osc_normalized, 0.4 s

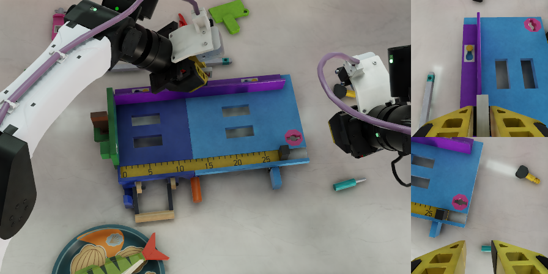R 324 -248 178, 46 17 -87, 34 -94 0, 20. L 445 -31 122, 7 -70 -71, -100 -10 0, 13. Camera 3 2 859, 40 -5 -91, -3 -100 4

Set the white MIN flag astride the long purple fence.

[0.000, 0.000, 0.000, 0.000, 0.000, 0.000, 0.57, -0.003, -0.001, 0.003, 0.000, 0.000, 0.000, 1.00]
